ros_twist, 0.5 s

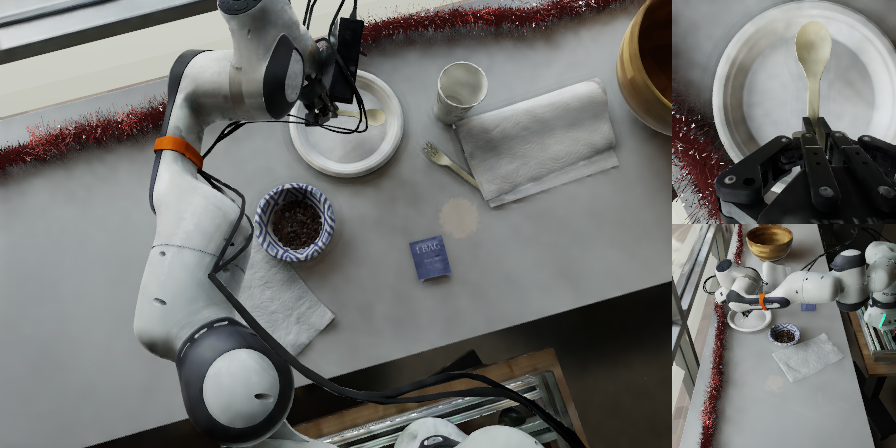R 657 -7 51, -14 -29 -95, -91 40 1, 10. Camera 293 87 928, 17 -4 -98, -28 -96 -1

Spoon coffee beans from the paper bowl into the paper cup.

twist: {linear: {x: -0.001, y: -0.001, z: -0.001}, angular: {x: 0.00, y: 0.00, z: 0.00}}
gripper: {position: 0.000}
